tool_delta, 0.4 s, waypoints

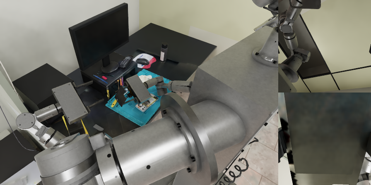R -100 777 700, -78 -9 -63, 54 42 -73, 73. L -201 630 604, 78 9 63, -54 -42 73, 96. Camera 958, 0 72 69, 100 -1 0

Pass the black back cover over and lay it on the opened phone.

R495526502474511504460 L498501497500500500499
